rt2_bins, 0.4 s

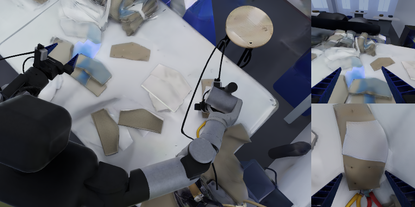R 461 -446 13, 22 6 -97, 26 -97 0, 103. L 441 203 207, 95 -17 -25, -17 -98 5, 103. Camera 60 -322 1274, 26 9 -96, 34 -94 0

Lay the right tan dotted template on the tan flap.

0 129 128 129 129 126 128 99 128 128 128 128 128 128 0
